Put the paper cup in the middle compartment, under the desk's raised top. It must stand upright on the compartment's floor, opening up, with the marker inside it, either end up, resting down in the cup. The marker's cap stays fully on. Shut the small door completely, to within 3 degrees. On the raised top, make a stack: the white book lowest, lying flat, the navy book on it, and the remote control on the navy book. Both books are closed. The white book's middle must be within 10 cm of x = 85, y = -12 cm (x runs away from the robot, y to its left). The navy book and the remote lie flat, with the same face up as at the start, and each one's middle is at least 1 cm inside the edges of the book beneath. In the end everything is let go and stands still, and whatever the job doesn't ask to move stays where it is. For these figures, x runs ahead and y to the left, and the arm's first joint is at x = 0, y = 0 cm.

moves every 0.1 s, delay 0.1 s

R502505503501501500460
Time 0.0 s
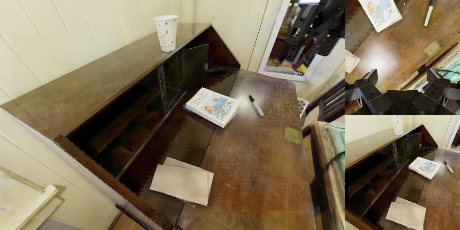C543 R573537333501600499595499530085

R504511506502501501460
R510527515506503502460
R516542523509505503490
R523560533512507505467
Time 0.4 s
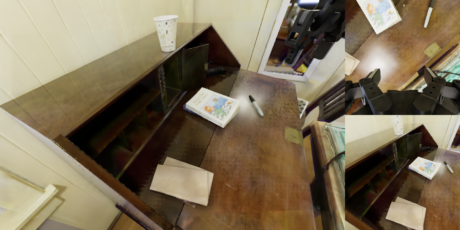C543 R573539335500600501596500529069

R528574540515509506481
R532584545517510507494
R535590548518510507500
R536592549519510507500
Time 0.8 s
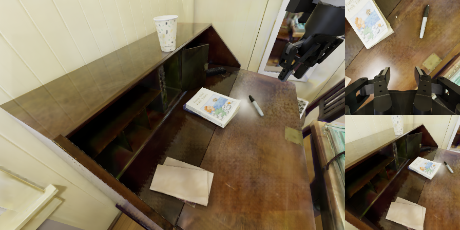C543 R579555344496599513597502522043

R537593549519511508500
R536590547518510508500
R535588544517510508500
R531578538515508507500
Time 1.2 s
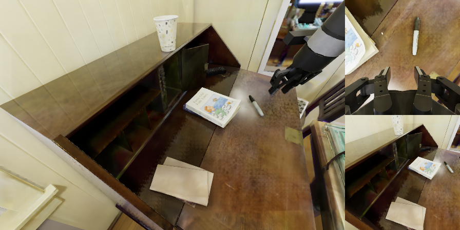C543 R588579359490595531599506513042

R527568532513507506500
R520552522509505505500
R515539515506504504500
R510526508503503503500
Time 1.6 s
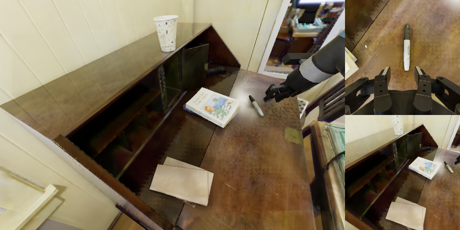C543 R593593367487590541599510509042

R506517503
R503511500
R502507498
R501505497
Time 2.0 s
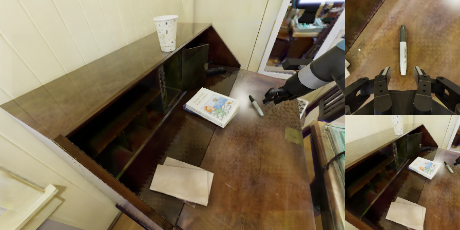C543 R595597369486589543599511508042

R501504497
R500504497
R500503498
hold
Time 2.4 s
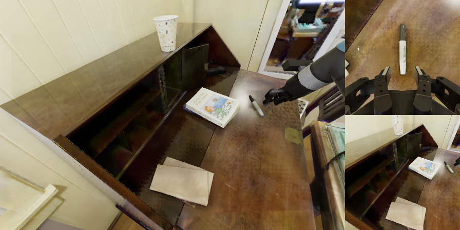C543 R595598368486589543599512507042

hold
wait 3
R499505505
R499511509
R497522514
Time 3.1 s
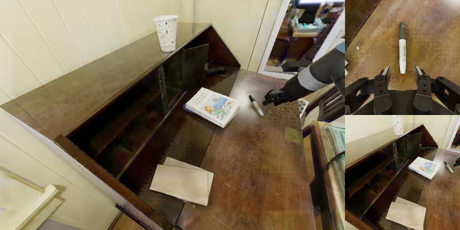C543 R595599368486590542599512507042

R496530519501500499500
R496534517
R496536513
R496532509
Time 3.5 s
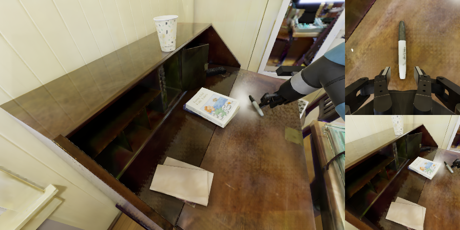C543 R594605371487590543599511507042

R496528506
R497519504
R498512503
R499506502
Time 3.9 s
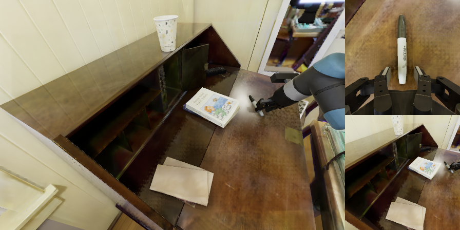C543 R593612373487589543599511507042

R500503502
hold
hold
hold
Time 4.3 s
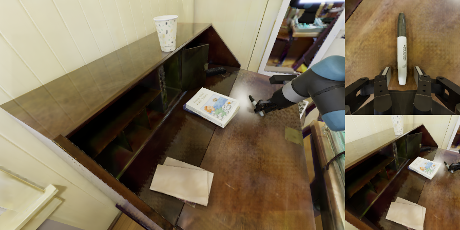C543 R593614373487589543599511507042

hold
hold
hold
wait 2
R500499500500500500460
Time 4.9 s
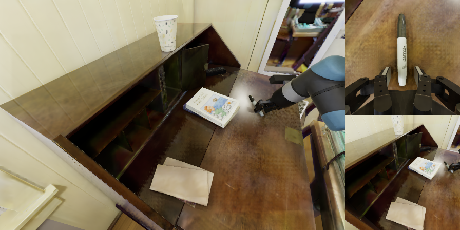C543 R593614373487589543599511507042

R500499499500500500460
R500499499500500500460
hold
R500499500500500500467
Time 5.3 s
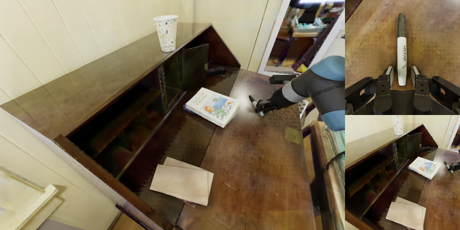C543 R593614373487589543599511507026

R500499500500500500481
R500499500500500500485
R500499500500500500485
R500493500500501501485
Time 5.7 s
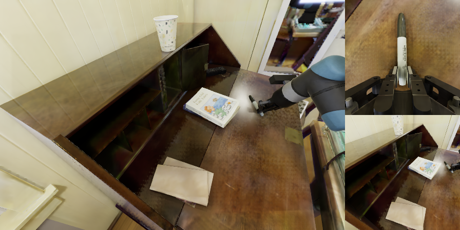C543 R593614373487589543599511507015

R501487500500502502490
R503469498500506504490
R505453497500509506490
R504432496500514509490
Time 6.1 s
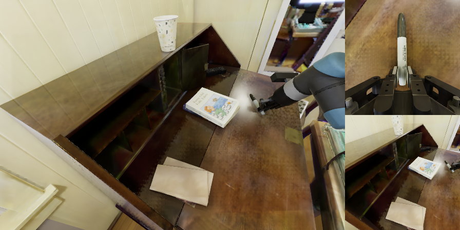C543 R593610373487589543599512505015

R503417496500517511490
R492408498499522515490
R481404500498527519490
R466404502497531522490
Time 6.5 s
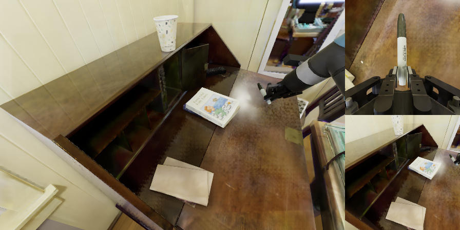C543 R594593373485588545598520492015

R454404505496534525490
R445405506496536527490
R440406508495537528490
R437407509495538529490
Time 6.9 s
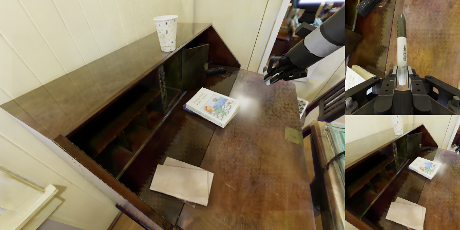C543 R584570374481586547586538466015

R436407509495538529490
R434409510495539529490
R433410510495539529490
R431415512494538530490
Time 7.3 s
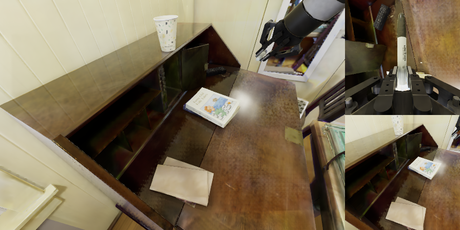C543 R569547376476583551560554440015

R429418513493538530490
R425423514492537531490
R423426516491537531490
R419430517491537532490
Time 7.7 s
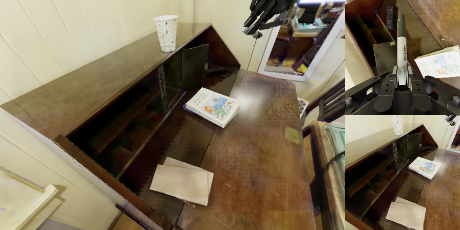C543 R553526378472579555523561424015

R416434518491537532490
R412438520490536533490
R410441521490536534490
R407444522489535534490
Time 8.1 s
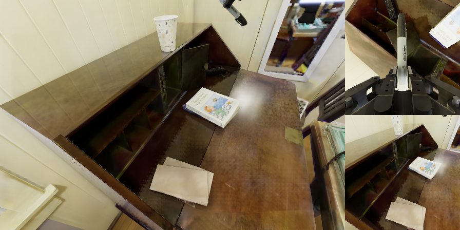C543 R531507383468574559477554419015

R405447522489535535490
R407451522489534534490
R410455521490532532490
R421462519491528528490
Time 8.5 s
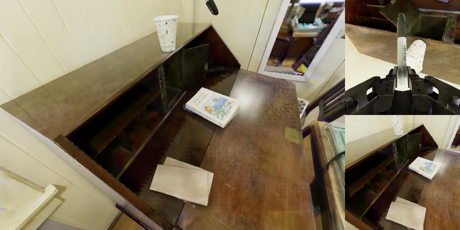C543 R513494387465570562445538426015

R430469517492524524490
R446478513494518518490
R459486510495514513490
R472494507497509508490
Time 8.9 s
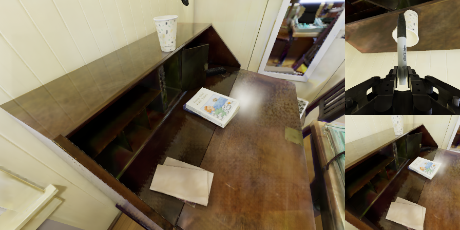C543 R496484390464567565425520437015

R482500505498505505490
R488504504499503502490
R492506503
R494507503
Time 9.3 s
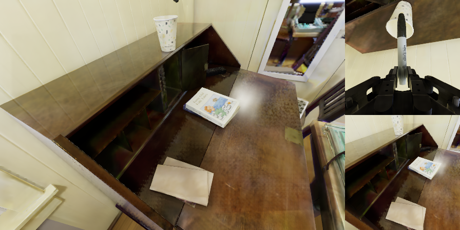C543 R492482391464566566420514442015

R494508503
R495507503
R496506502
R498503501
